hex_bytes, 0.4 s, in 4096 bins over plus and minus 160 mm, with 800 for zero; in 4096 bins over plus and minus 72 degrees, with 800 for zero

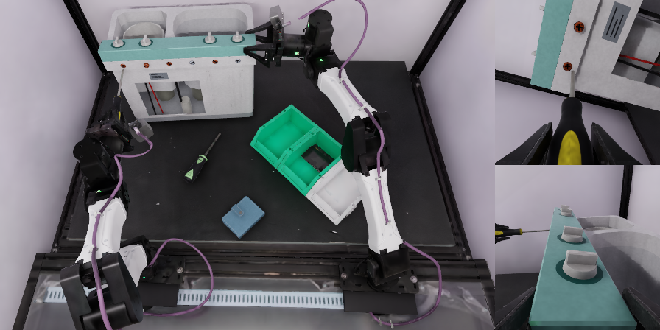R 0 643 716, -100 -3 8, 8 1 100, 57. L -336 690 521, -5 2 100, 27 96 -1, 26. Camera 955, -1 88 47, 100 1 0

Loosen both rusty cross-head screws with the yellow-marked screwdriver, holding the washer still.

8008008008008008006878087F5806800800800D2B
